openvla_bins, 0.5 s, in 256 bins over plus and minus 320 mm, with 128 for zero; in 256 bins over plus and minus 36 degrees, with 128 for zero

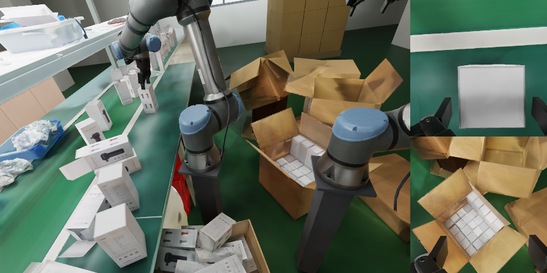R 569 -436 703, 24 38 89, 96 6 -29, 88. L -353 -299 1183, -7 80 60, 8 -60 80, 87. Camera 1314, -13 -80 -59

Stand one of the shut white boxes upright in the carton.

128 128 128 128 128 128 255 125 133 132 128 128 128 255
